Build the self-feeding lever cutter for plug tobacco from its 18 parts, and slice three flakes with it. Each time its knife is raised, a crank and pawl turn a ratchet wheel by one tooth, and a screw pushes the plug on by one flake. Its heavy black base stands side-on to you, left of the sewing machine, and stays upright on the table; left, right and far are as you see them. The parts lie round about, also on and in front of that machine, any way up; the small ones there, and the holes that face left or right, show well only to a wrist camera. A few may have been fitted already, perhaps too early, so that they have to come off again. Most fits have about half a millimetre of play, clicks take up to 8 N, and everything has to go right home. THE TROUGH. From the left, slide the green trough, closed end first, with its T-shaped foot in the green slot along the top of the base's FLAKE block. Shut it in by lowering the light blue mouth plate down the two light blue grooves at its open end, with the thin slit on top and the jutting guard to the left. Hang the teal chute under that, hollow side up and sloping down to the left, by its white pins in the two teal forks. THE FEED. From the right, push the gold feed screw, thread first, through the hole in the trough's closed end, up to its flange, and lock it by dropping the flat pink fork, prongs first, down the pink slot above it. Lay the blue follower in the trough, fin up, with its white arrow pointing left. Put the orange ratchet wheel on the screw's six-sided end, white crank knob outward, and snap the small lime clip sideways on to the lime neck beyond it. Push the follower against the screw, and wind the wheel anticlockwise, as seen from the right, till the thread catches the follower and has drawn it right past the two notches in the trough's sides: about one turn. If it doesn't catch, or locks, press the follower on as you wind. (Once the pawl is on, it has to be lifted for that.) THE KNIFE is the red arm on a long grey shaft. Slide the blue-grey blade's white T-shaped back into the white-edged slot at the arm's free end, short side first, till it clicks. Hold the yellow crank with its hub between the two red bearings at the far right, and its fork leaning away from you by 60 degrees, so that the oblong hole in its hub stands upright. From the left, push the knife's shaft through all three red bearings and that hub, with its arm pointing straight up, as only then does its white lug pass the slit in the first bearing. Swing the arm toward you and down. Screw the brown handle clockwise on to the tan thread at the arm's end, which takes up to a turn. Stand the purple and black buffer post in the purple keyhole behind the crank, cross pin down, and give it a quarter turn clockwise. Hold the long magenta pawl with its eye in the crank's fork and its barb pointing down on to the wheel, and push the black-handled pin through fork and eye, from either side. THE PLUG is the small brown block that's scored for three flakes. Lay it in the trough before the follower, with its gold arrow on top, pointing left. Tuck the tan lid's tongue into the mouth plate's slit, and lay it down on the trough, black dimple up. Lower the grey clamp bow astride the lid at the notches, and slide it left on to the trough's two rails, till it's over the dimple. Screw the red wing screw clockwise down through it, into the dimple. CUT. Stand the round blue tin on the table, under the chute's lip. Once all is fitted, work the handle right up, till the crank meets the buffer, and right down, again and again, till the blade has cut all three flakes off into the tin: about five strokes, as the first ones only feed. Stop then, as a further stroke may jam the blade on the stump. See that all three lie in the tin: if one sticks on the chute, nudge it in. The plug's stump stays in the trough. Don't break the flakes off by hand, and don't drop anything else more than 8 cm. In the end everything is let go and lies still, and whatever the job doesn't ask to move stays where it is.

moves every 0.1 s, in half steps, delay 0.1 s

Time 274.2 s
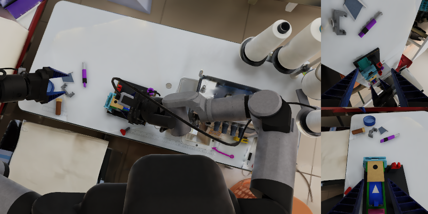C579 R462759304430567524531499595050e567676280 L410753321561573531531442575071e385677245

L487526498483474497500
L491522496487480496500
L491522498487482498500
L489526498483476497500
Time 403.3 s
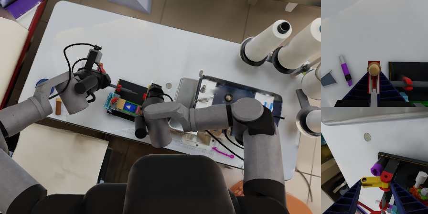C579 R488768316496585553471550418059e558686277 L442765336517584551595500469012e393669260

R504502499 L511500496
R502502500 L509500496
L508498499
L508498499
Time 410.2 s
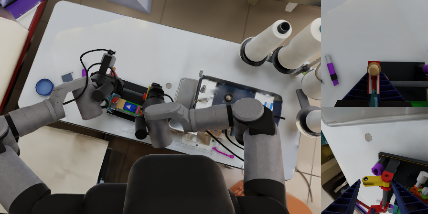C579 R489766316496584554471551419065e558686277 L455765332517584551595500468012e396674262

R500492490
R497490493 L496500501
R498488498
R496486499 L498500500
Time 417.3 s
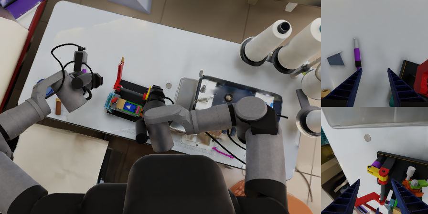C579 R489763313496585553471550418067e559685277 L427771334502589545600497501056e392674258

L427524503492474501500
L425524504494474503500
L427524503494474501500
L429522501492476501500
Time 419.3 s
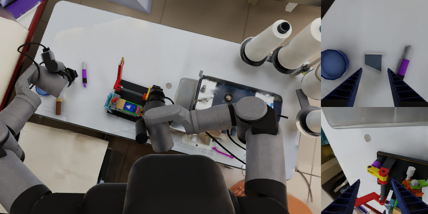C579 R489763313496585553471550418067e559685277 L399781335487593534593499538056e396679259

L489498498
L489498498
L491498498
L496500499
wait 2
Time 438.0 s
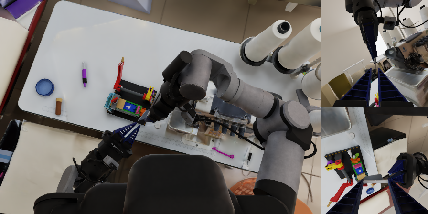C579 R488730288461589475463460416053e577680275 L481731280572470562568548444015e423710183

L512496510
L520492519500500498500
L522490518
L517494515
L514496512502500500500
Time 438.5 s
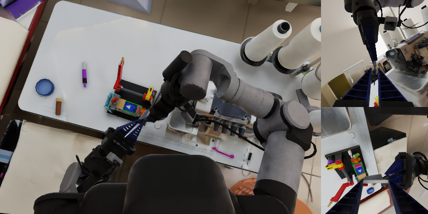C579 R488730288461589475462460416053e577680275 L484730283572470562568548444015e424711184

L512496512
L507498507e488500510
L507498507e485498509
L509498506
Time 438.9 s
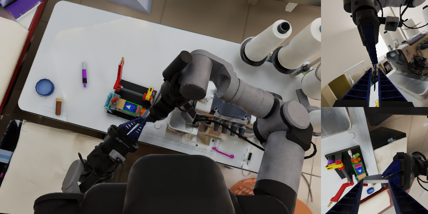C579 R488730288461589475462460416053e577680275 L486729285572469562568548445015e423712186

L507496507
L505496507
L507496507
L505498505500498500485
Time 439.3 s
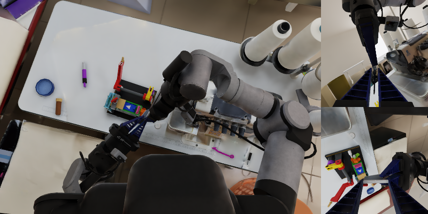C579 R488730288461589475462460416053e577680275 L487728286572469562568548445015e423712187

L503500504500498500485
L500500502500500500495e493500503
L500500500500500498495e491498504
L500500500500500500495
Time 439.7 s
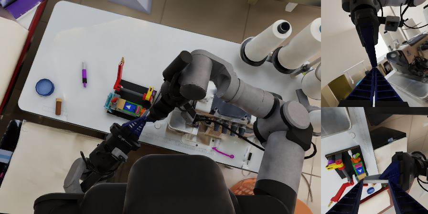C579 R488730288461589475462460417053e577680275 L487728286572469562568548445005e423713187

hold
hold
hold
hold
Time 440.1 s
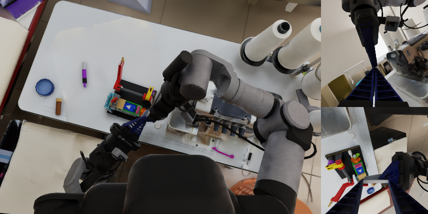C579 R488730288461589475462460417053e577680275 L488728286572469562568548445005e422713188

R500500500500500500514
R500500500500500500511
R500500500500500500509
hold
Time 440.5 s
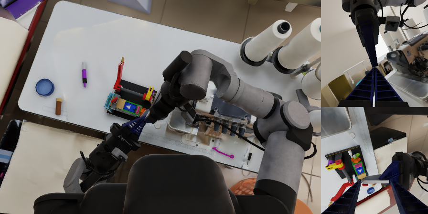C579 R488730288461589475462460417063e577680275 L487728287572469562568548445005e422712188

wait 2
R505488503
R509478506
R512472512
R512474510
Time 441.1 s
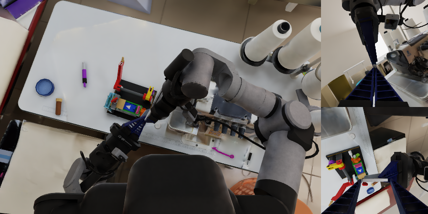C579 R490727288462589474462459417063e578679276 L487728287572469562568548445005e422712188

R512474510
R510472510
R510470510
R510472510
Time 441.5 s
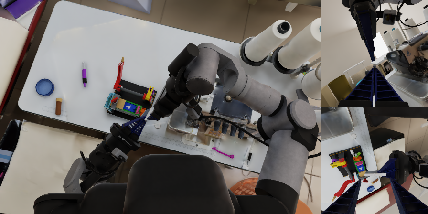C579 R492723289462589474462459417063e580677276 L487728287572469562568548445005e422712188

R510484508505502505500 L498504513494498501495
R507494505510504508500 L496508523488496502495
R508498501510504508500 L497506527486494503496e483496505
R506498499510504508500 L497508527486494503496e481496506
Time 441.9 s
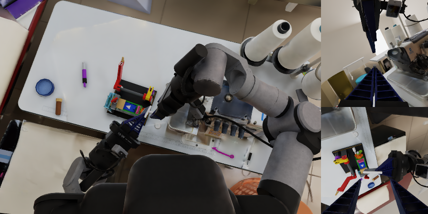C579 R494721290458588479463462415063e584676274 L486730291570475567570545444005e421712188

R506498501510506508500 L498506523488496502495
R506498501510506508500 L497506525488496502495
R506498501510506508500 L497506527486496503496
R506498501510506508500 L497506527486496503496
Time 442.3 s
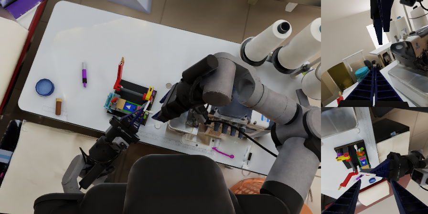C579 R496721290452587487461466414063e590678270 L485733296568484571571540442005e417711189

R506498501512504508500 L497504527486496503495
R506496501510504508500 L498504523488496502496
R506496499510504508500 L498504523489496504496
R506498501512506508500 L497506525487496505496
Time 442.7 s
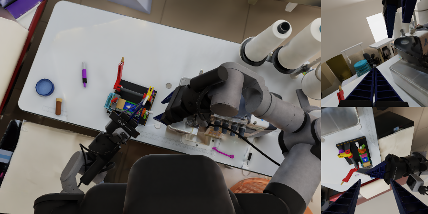C579 R497721290448585493461469413063e594679265 L485734300566491575572536441005e415711191

R508498499512506510500 L497504527487496505496
R508498499510506510500 L497506527486494503496
R506498501507504507500 L500502520490496502496
R506498501509504506500 L500502520490496502496
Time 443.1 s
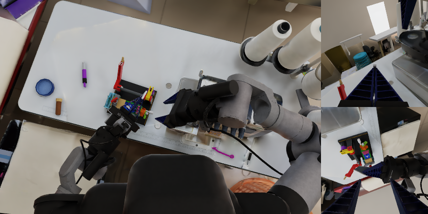C579 R498721289442581502459473413063e601681258 L484736306563502578573532440005e410710196

R507496503512504510500 L497506525486496503495
R508498499512504510500 L497504527484496503496
R510498500512506510500 L497504527485496505496
R506498499507504507500 L499500518493498503496
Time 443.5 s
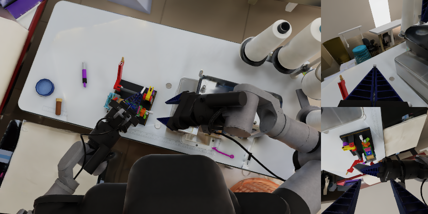C579 R500721289437577511458477412063e605683252 L482739312560513579575527439005e405709202

R506498501509504506500 L499500518491498504496
R507496503512506508500 L496506523484494503496
R510498498512506510500 L497502527485496505495
R510498500512506510500 L497504525485496505495
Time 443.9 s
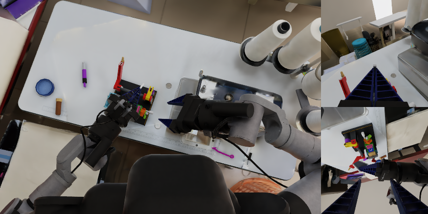C579 R501721289434573517456481412063e608683246 L481740315557521580576523439005e401707209

R506500501507504505500 L495502527485496505495
L497502527484496503495
R500496502 L495502529483494505495
R500496502 L498502523485496505495
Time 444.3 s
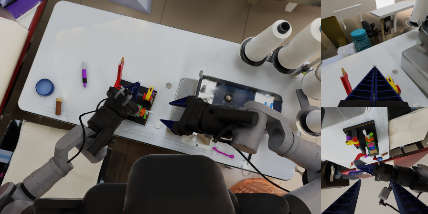C579 R502721289432570521455483412063e610684241 L479742321552536578578517440005e396703221

R500496502 L498500523487496505495
L493504526483494505495
L493502530481494506495
L496498523489496504495
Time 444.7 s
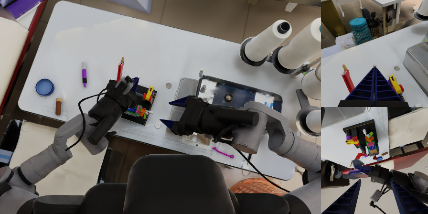C579 R502720289432570521455483412063e610684241 L478743326547547574580512441005e395700232

L494500523487496506495
L490508524479494508495
L490498532481494508495
L493498520489496504495
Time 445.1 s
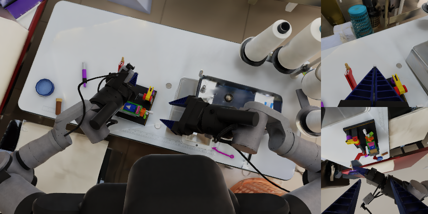C579 R502720289432570521455483412063e610684241 L476745330542559569582508443005e396695242

L491498520489496504495
L488506523479494508495
L487498531481492510495
L489498530481492508495
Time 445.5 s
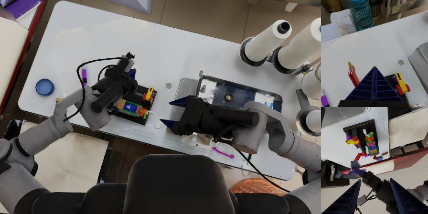C579 R502720289432570521455483412063e610684241 L474745334538568563583505445005e397692250

L489502527475492509495
L489498527481492508495
L489494527481492508495
L486500523475490509495
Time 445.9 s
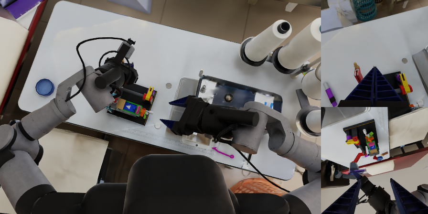C579 R502720289432570521455483412063e610684241 L472746338529581551586501450005e403687261

L489494527481492508495
L490496522483492507495
L487500519481492508495
L489498518483492507495
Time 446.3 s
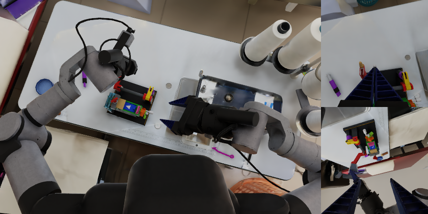C579 R502720289432570521455483412063e610684241 L469746342522589540589498455005e410683269

L490498514489494504495
L494498511489494504495
L492500512487494506495
L492496514489494506495
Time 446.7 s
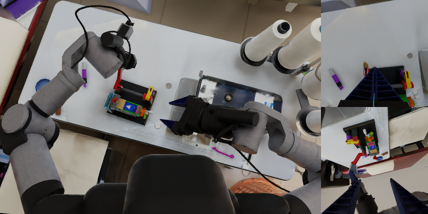C579 R502720289432570521455483412063e610684241 L468746344516593532591498459005e416680274

L490498512489494504495
L494498509489494504495
L495498507493496503495
L497500507494496503495
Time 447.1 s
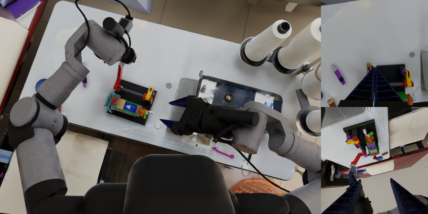C579 R502720289432570521455483412063e610684241 L466745346513596526592498462005e421677277

L495502507494496503495
L497500507
L495500505496496501495
L497500505494496501495
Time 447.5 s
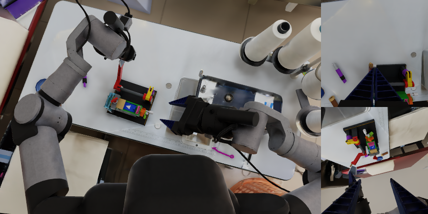C579 R502720289432570521455483412063e610684241 L465746347511597523593498464005e424676279

L497500507
L497500505496498503495
L497500505496496503495
L499498504496498503495
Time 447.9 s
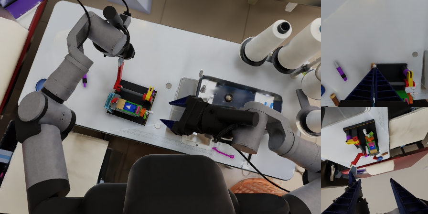C579 R502720289432570521455483412063e610684241 L464746348509598520594499466005e427675280

L497500505496498503495
L499502504496496501495
L497500505496496501495
L495500505496498503495
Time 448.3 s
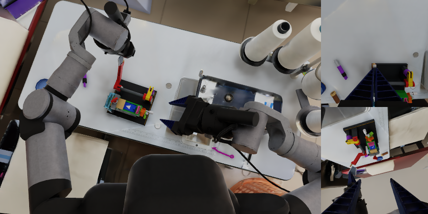C579 R502720289432570521455483412063e610684241 L463746349507598517595499468005e431673281

L499500504496498503495
hold
hold
hold
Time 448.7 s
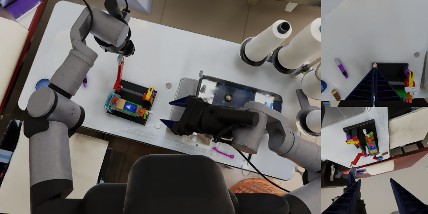C579 R502720289432570521455483412063e610684241 L462746349506599516595500469005e434672282

hold
L502504502
L503508504498502500495
L500510500
L500510498
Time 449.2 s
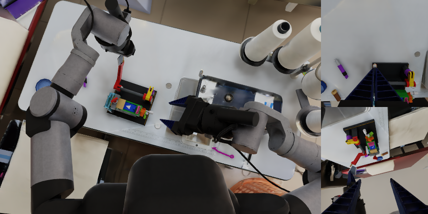C579 R502720289432570521455483412063e610684241 L463747349505599515595500468005e434672282

L497512494
L495512493
L495510493
L497510494
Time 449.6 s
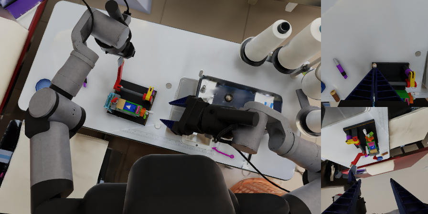C579 R502720289432570521455483412063e610684241 L463749348506599515595499468005e433673282

L497512494
L496514491
L494516489
L494516487
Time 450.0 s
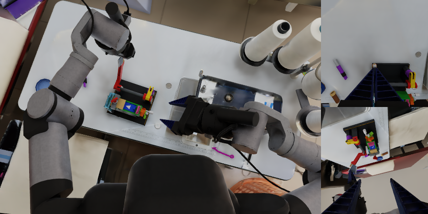C579 R502720289432570521455483412063e610684241 L463749348506598516595500467005e432674281

L494516487
L494516487
L494516487
L494516487
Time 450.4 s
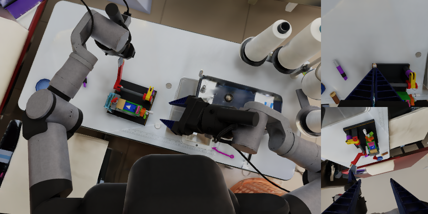C579 R502720289432570521455483412063e610684241 L463749348506598517594500467005e432674281

L494516487
L494516487
L494516487
L494516487
L494516487
L494516487
L494514487
L494514487
L494516487
L494510491
L497506494
L497502496
L498498498
L498496502
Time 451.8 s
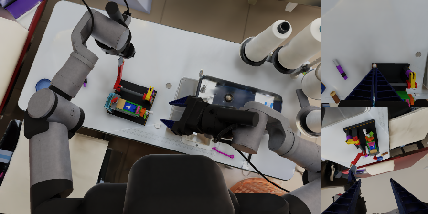C579 R502720289432570521455483412063e610684241 L463749348506599515595500467005e433674281

L501492506
L503492506
L503496504
hold
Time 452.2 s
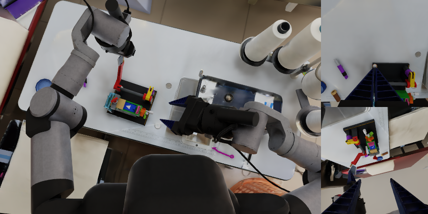C579 R502720289432570521455483412063e610684241 L462748349505599515595500468005e434673282

hold
hold
L500502498
L499506496502502500495
L497510494
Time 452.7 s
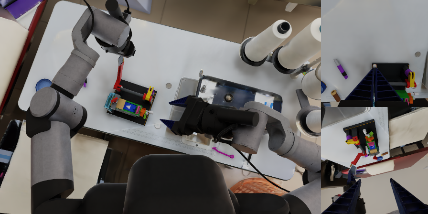C579 R502720289432570521455483412063e610684241 L463748349506599515594500467005e434673282

L497510494
L497508494
L495512493
L495510493
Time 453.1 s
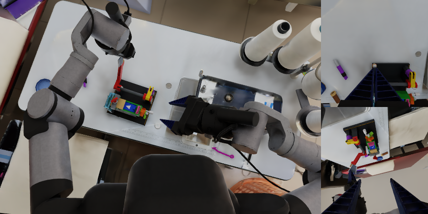C579 R502720289432570521455483412063e610684241 L463749348506598516594500467005e432674281

L495510493
L495510493
L495510493
L495510493
L495510493
L495508493
L495508493
L495508493
L495508493
L495508493
L495508493
L495508493
L497506496
L498502500
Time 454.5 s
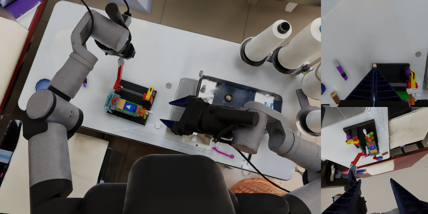C579 R502720289432570521455483412063e610684241 L463749348506598517594500467005e432674281

L496500501
L496500501496498501495
L500502500
L500500500
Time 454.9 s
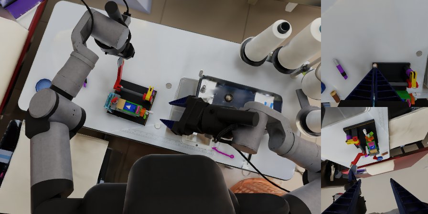C579 R502720289432570521455483412063e610684241 L462750348505599514595499467005e433674281

hold
hold
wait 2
L500502498502502502495
L499504494504502501495
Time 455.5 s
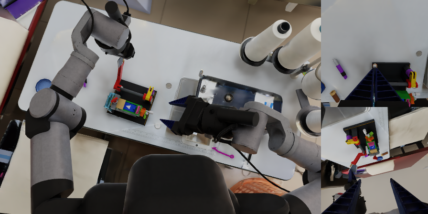C579 R502720289432570521455483412063e610684241 L462750348505599515594500467005e433674281

L499506494
L497506494
L497506496
L499506496
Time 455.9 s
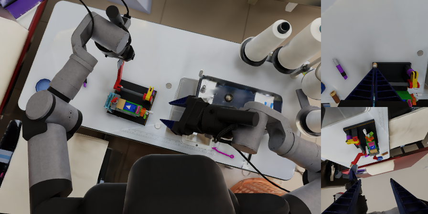C579 R502720289432570521455483412063e610684241 L462751346505599516594500467005e431676280

hold
hold
hold
hold
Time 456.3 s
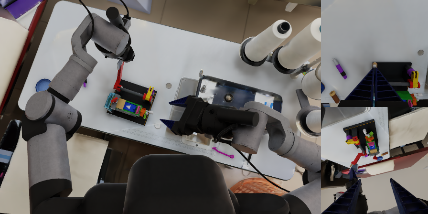C579 R502720289432570521455483412063e610684241 L462751346505599516594500467005e430676280

L500498500504500499495
L500494498507498497495
L499496494507500497495
L499496494506500497495
L499500494
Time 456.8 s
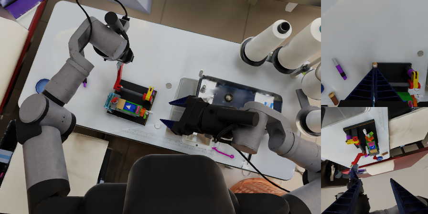C579 R502720289432570521455483412063e610684241 L461751345507598520594500467005e426678278

L499504496
L499506496
L499506496
L499506494
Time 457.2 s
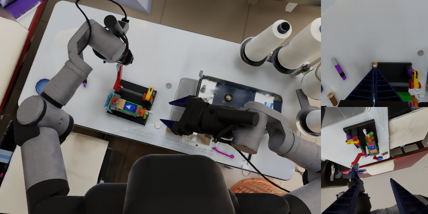C579 R502720289432570521455483412063e610684241 L461752345507598520594500467005e424679277

L499506494
L499506494
L499508496
L500504498
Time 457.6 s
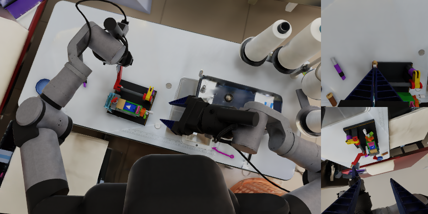C579 R502720289432570521455483412063e610684241 L461753344507598521595500467005e423680277

L500502498
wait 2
L500500498500500500514
L500500498500500500506
hold
